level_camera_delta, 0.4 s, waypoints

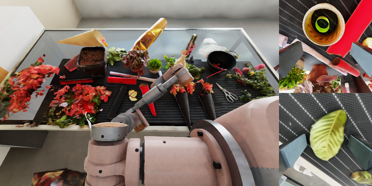R 727 741 232, -1 100 -1, 69 1 72, 70. L 108 657 428, -20 94 26, -79 0 -62, 78. Camera 757, -1 87 50, 100 1 0

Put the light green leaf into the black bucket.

R500502500500500500490 L500500500500500500499
